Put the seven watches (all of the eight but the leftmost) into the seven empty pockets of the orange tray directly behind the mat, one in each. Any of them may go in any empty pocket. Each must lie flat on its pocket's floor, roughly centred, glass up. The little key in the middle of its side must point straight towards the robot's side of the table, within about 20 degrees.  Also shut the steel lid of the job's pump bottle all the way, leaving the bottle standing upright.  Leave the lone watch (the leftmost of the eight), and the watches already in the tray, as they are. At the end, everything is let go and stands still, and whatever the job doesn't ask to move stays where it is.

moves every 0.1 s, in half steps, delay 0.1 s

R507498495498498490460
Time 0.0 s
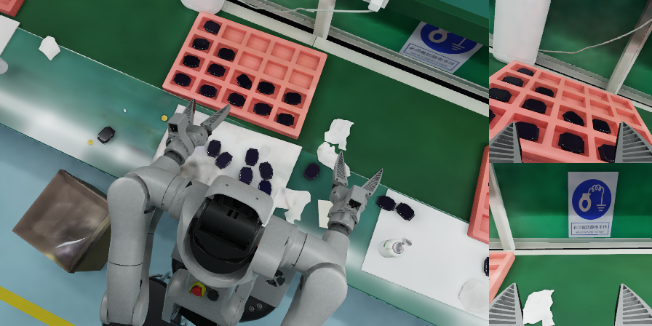C576 R587806329538536585591502459110e502758188 L471813380542539582590469469119e415759228

R515496489495496481460
R529492477489490463460
R538490469484484450460
R538486466480478439460
R536484465479472431460
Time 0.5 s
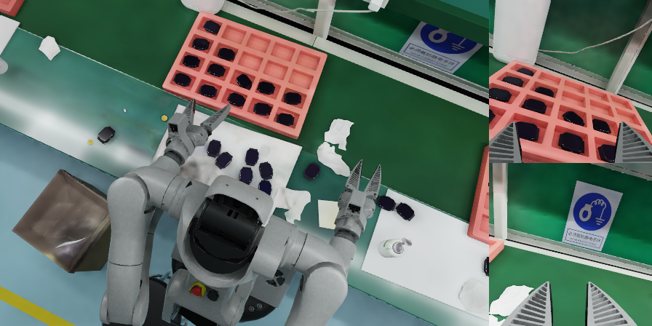C576 R596802322541530586587459473017e509756183 L471813380542539582590469469119e415759228

R531484466478468433473
R527486468475466433494
R523488469474464434500
R521492468472462436500
R518494466470460439500
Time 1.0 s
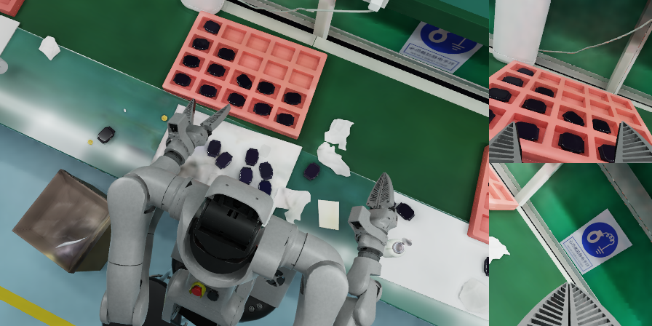C576 R603799314532528590554416507000e523752176 L471813380542539582590469469119e415759228

R515496466467458442500
R515500463465456445500
R516502459461456447500
R518506453458456450500
R519510448456456453500
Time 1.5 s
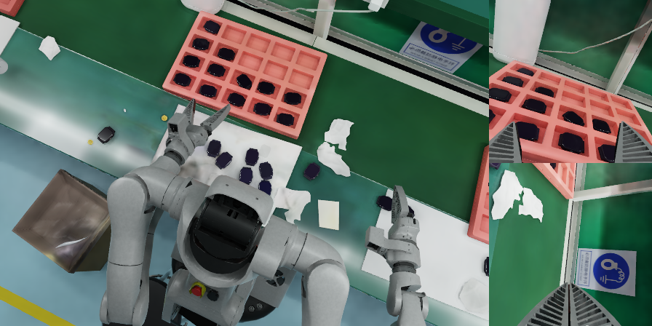C576 R611799301515548587491413549000e544740172 L471813380542539582590469469119e415759228

R523514441452454455500
R525514435449454458500
R531516427445454463500
R535516420444456467500
R534516421446460474500
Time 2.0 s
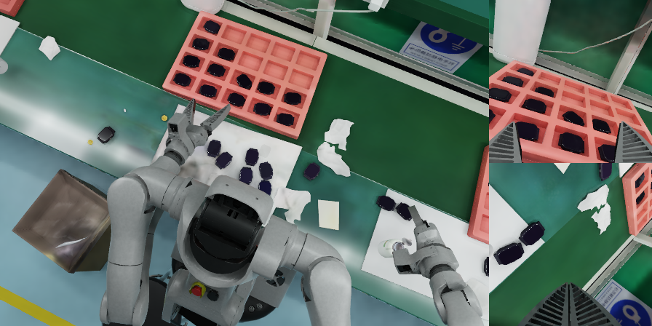C576 R620800285509576565445450566000e563727173 L471813380542539582590469469119e415759228

R533514426448466478500
R523510447462476487500
R512510463475484492500
R507506479487492497500
R502504491
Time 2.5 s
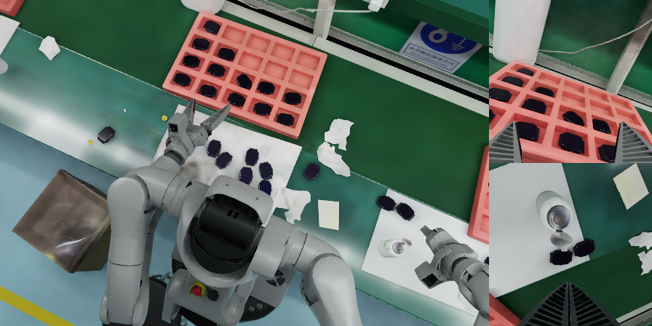C576 R626801273508590543427476564000e575716179 L471813380542539582590469469119e415759228

R501502496
R501502496
R501502496
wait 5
R499496504501496496500
R498494506502490491500
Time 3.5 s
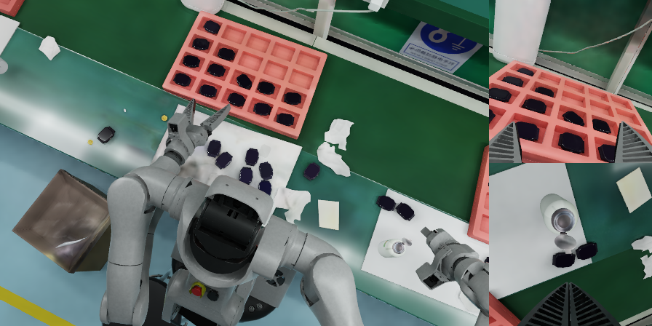C576 R627801272509590542426478563000e576717179 L471813380542539582590469469119e415759228

R492488516503478484500
R491484521501472480500
R477486522499464479500e489498494
R468494517494456479500e487482494
R459506505487458484500
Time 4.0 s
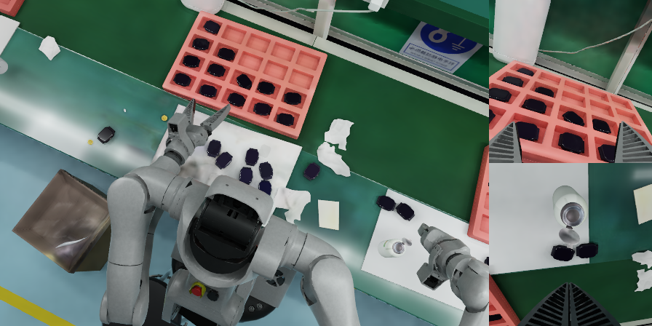C576 R624799275512590542408495538000e575718179 L471813380542539582590469469119e415759228

R453512497484462492500
R460512495485472496500e508468509
R470510496488482498500e504464508
R484508497494490501500
R492504501
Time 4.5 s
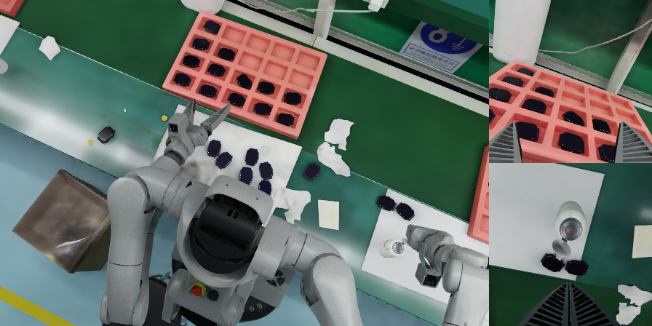C576 R618801273509593535402501521000e576713180 L471813380542539582590469469119e415759228

R496500505
R496500505
R496500505
R496500505
R497500503
hold
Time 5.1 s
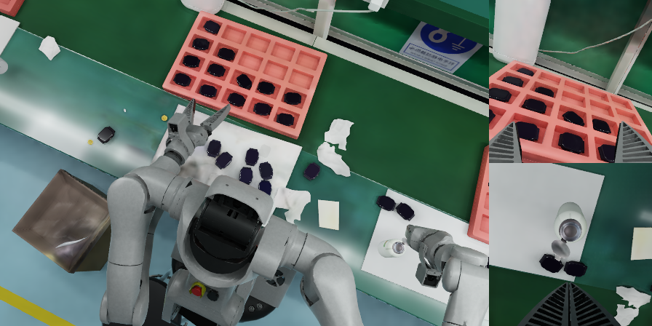C576 R617801274508593535402501520000e576713180 L471813380542539582590469469119e415759228

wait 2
R501502498502508501500
R505502497503516505500
R515500491505530509500
R523498488505540512500
R527502483506546515500
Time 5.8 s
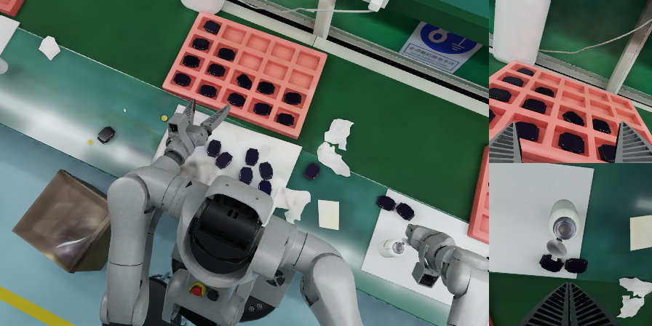C576 R618801273509592538409492542000e575712180 L471813380542539582590469469119e415759228

R530504483507550516500
R527504483504544514500
R523504485502536510500e495508496
R515520489502522507500e501536493
R508528499503508503500
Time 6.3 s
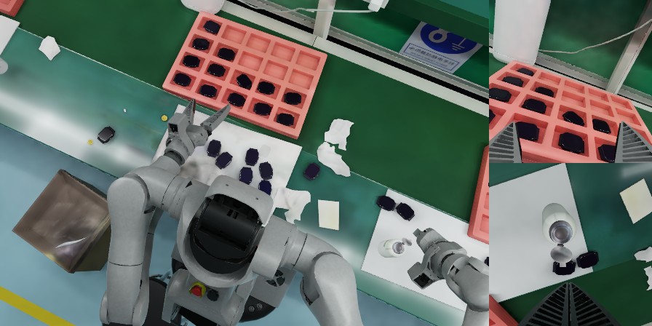C576 R622804271511592538427482566000e573710179 L471813380542539582590469469119e415759228

R503530500
R504530501
R497518497e495536493
R491506492e489532491
R485496487
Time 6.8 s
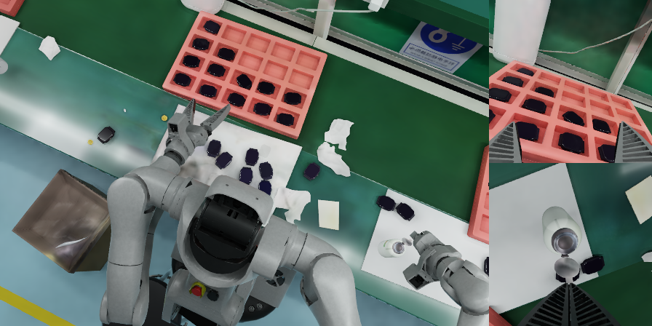C576 R621810270511592539427481566000e572717177 L471813380542539582590469469119e415759228

R487490481
R487490479
R488488480
R488490480
R488494480
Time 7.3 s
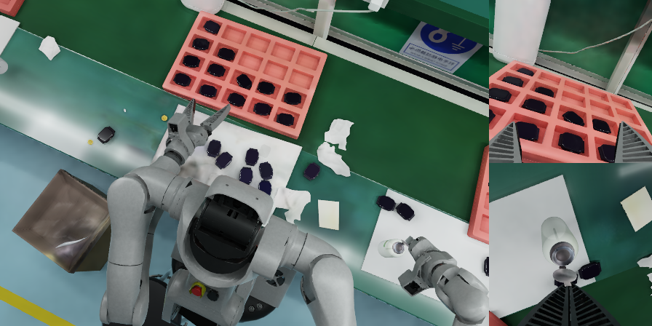C576 R617808265511592538428481566000e566718174 L471813380542539582590469469119e415759228

R487502481e474492491
R486506483e475490492
R487514484
R491520485
R495516493
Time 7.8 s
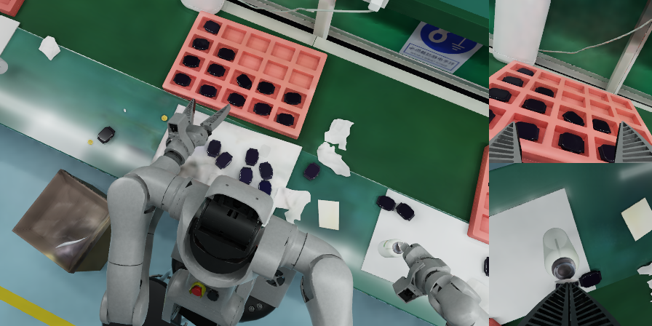C576 R614811261511592538427481566000e561718173 L471813380542539582590469469119e415759228

R497512497
R500506500e496494499
Re497490500
hold
hold
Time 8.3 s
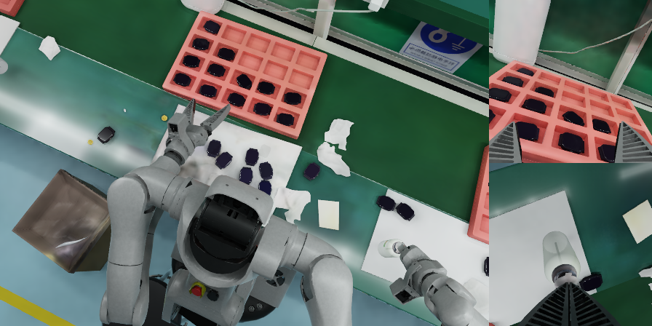C576 R614812261511592539427481566000e560719172 L471813380542539582590469469119e415759228

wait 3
R498502499
R497506497
R497508497
R500504500
R500504503
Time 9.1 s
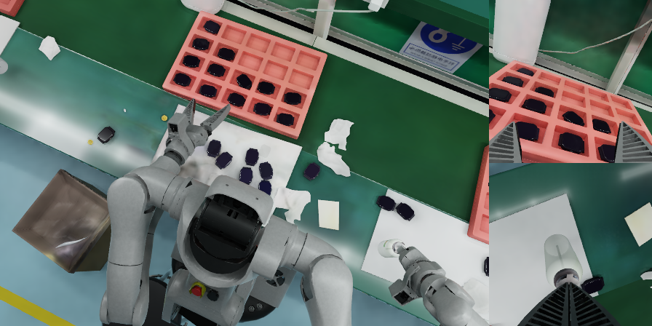C576 R613814260511592538427481566000e559719172 L471813380542539582590469469119e415759228

R500506503
R500506503
R502504504
R502504504e502496501
R500500500
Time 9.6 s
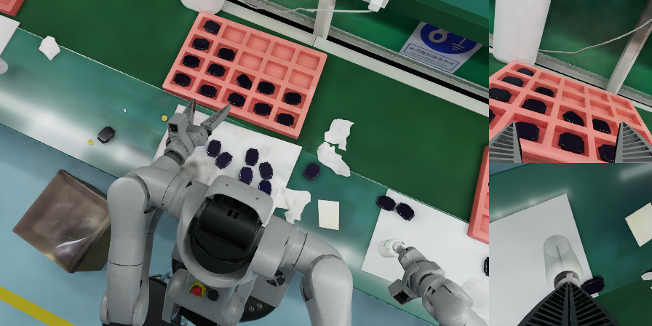C576 R614815261511592539428481566000e559720172 L471813380542539582590469469119e415759228

R500500500
hold
R500498500
R501496498
R501494498
R500494500
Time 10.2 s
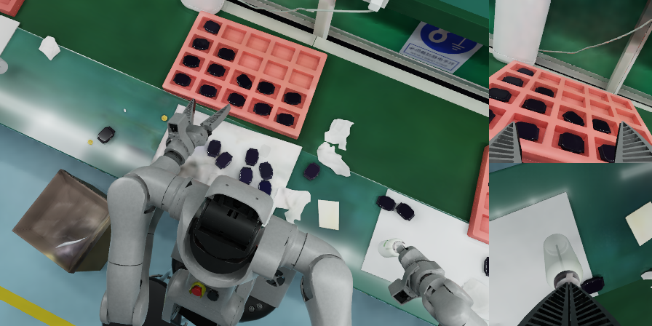C576 R614814260511592538427481566000e559719172 L471813380542539582590469469119e415759228

hold
hold
hold
R498482499
R500466497
R476470527515496497500
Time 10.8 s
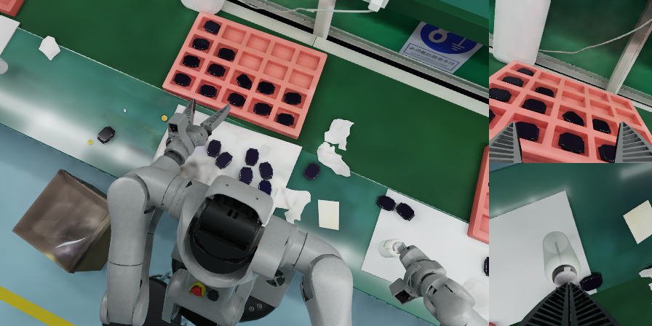C576 R614810261511591539427481566000e556722172 L471813380542539582590469469119e415759228

R453480557531490494500
R438496581540484492540
R435506592544480490540e398632501
R435508594542478490540e405616515
R443506591537478489540
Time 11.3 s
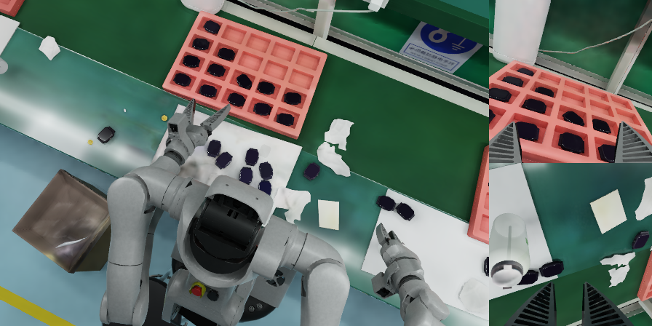C576 R597812280507573568416468543053e539743171 L471813380542539582590469469119e415759228

R441510591536472488533
R437512596536466488517
R431514599531456487505e509542515
R427520601528450484500e552538509
R420528600521440481500
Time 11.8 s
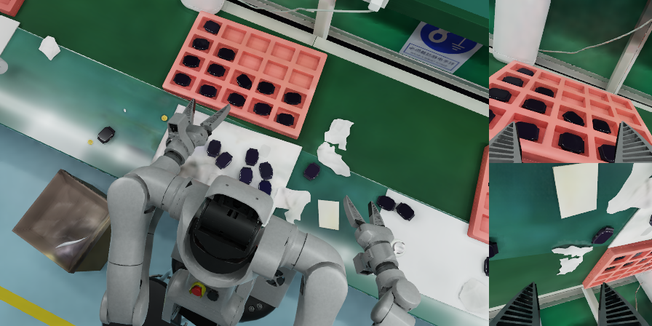C576 R581818302488555583405470506077e536758177 L471813380542539582590469469119e415759228

R420530597515434479500
R425532591508432475500
R429536584501430470500e688520561
R437538570495430468500e698494583
R445544558491430464500
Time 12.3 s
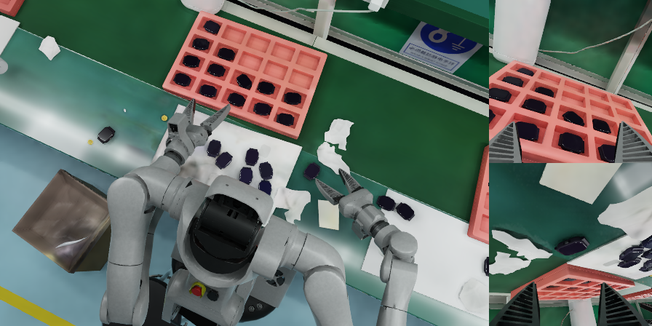C576 R562828322454558567414489450077e570764189 L471813380542539582590469469119e415759228

R462540546490438465500
R476534535487448469500
R492524525491466477500
R498512519496478483500
R500506510499490492500
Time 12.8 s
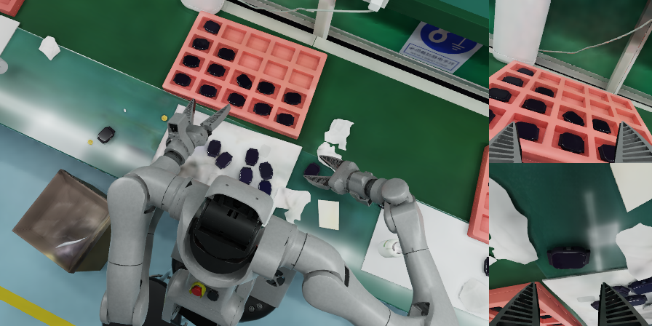C576 R556836329447574541438500421077e599758211 L471813380542539582590469469119e415759228

R501500506
hold
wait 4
R501512498
R498524496498502499500
R500534497
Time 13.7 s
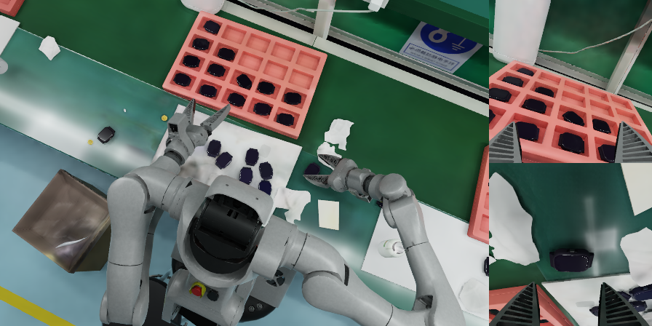C576 R556839330448575541438501421077e601758213 L471813380542539582590469469119e415759228

R499538494e491520495
R501530498e487528494
R504516508
R505512507
R503508505
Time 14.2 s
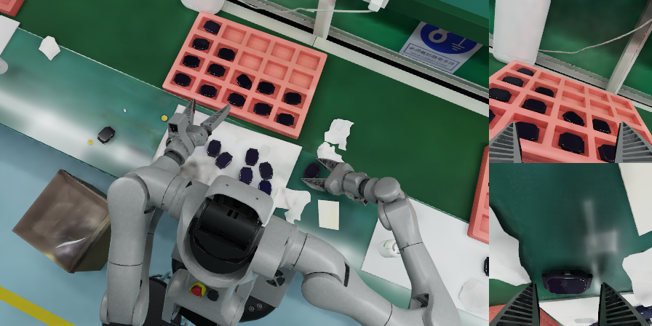C576 R555846329448575541438500421077e600761213 L471813380542539582590469469119e415759228

R503504503500502500475e490518497
R502500501500502500475e489518494
R499498502502500501490
R500500500500500500494
R498500499500500500494
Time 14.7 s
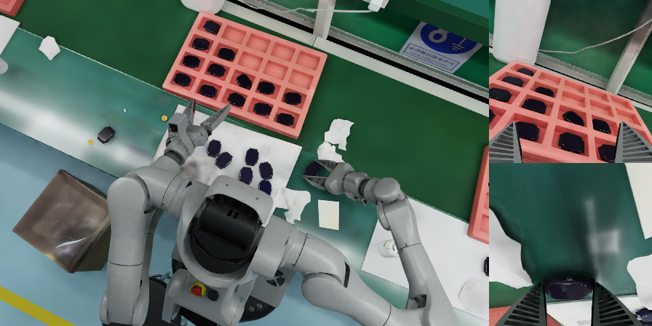C576 R556847329448575542438501422059e599762213 L471813380542539582590469469119e415759228

R500500497500500500494
R498500499500500500504
hold
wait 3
R503484500
R502468501
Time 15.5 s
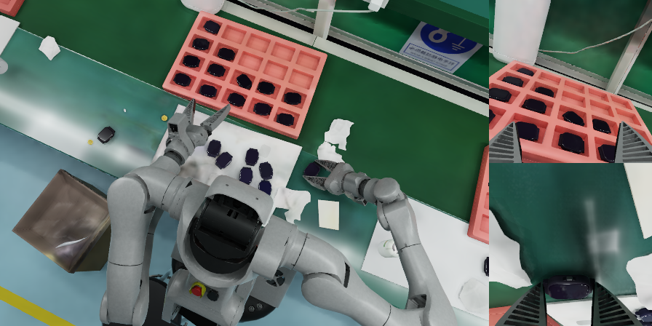C576 R556844330449575542438501422059e599763213 L471813380542539582590469469119e415759228

R496456527502512504500
R491448558506522508500
R500444598512534510500
R496448618513542513500e490562544
R500450629514544511500e486578558
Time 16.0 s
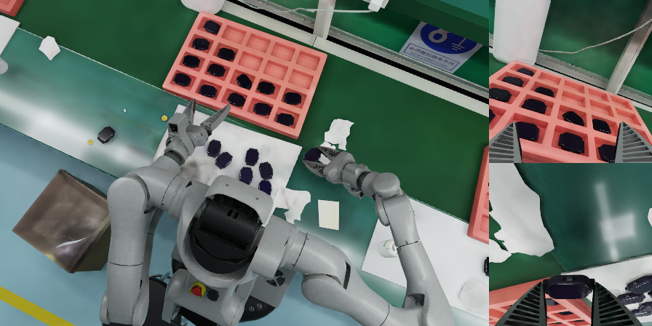C576 R554835348456568559419498442059e596772220 L471813380542539582590469469119e415759228

R503444637517542514500
R505450639517542514500
R503458637514544514500
R503466637510542516500
R502470639510542516500e429576615
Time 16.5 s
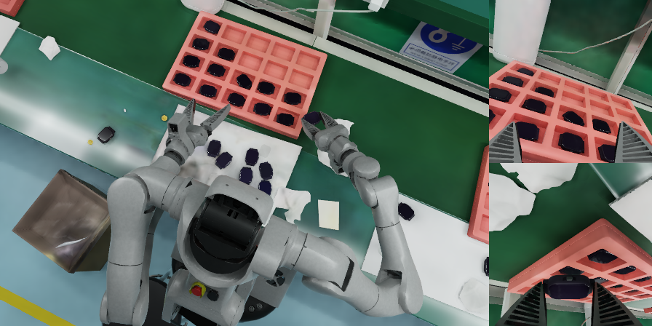C576 R555828380476558578403492476059e583792241 L471813380542539582590469469119e415759228

R503478637506542515500e424558621
R506486634503542513500
R503494635497542510500
R497500632492540509500
R491504630487536503500e421478650
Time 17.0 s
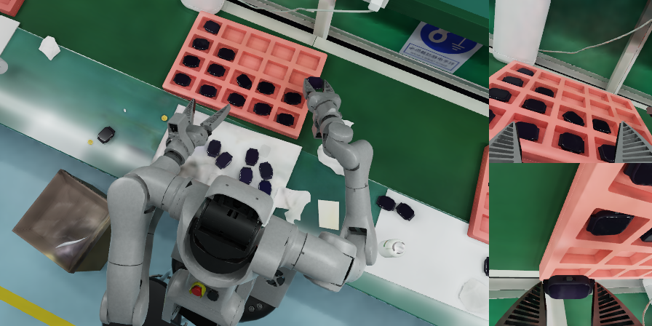C576 R558831411504561579402486515059e562800272 L471813380542539582590469469119e415759228

R492510626484536494500e432452652
R498500612485530490500
R495496594486522486500
R492494563490514487500
R491490539495508491500
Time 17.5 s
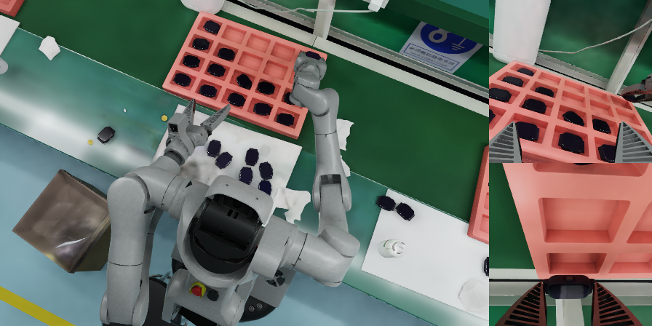C576 R558834431525569568407498536059e548792297 L471813380542539582590469469119e415759228

R496492520
R500492510
R502496504
hold
hold
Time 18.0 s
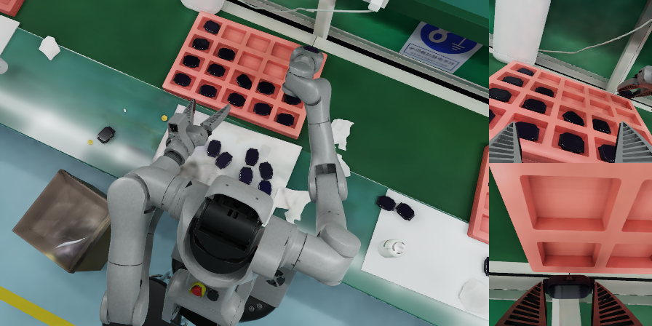C576 R558833433527569567407501537059e546788302 L471813380542539582590469469119e415759228

hold
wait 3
R498510493
R496522486
R494536485
R495542488
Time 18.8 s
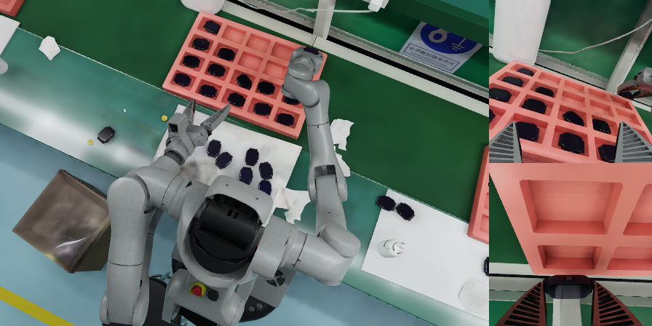C576 R557837432528568567407501537059e545789300 L471813380542539582590469469119e415759228

R498536490
R499534492
R498524496e488506493
R498518496e485504496
R494514495497500503514
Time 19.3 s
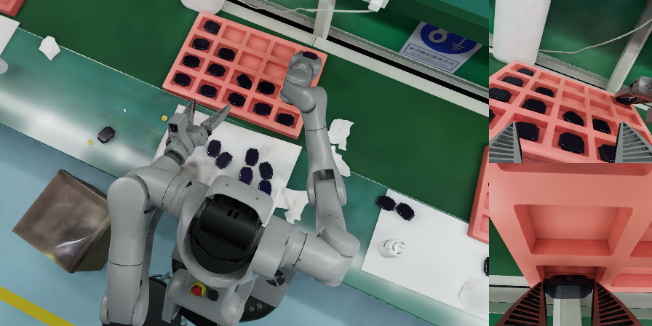C576 R558841432528568568407501538059e545791298 L471813380542539582590469469119e415759228

R497512495
R498508496
R500506497499500502492
R501506496499500502491
R498504496
